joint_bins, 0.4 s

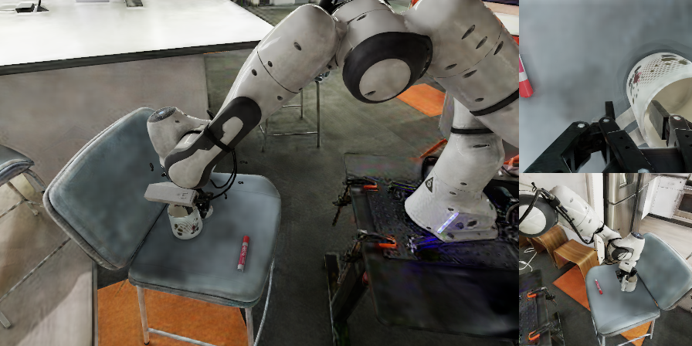R joints 10 58 -12 -84 15 134 92, 669 0 87, -13 1 -99, 97 -19 -13, 41. Camera 456 523 750, 4 -74 -67, -100 -8 4

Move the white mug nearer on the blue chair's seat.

128 128 128 127 127 128 128 0
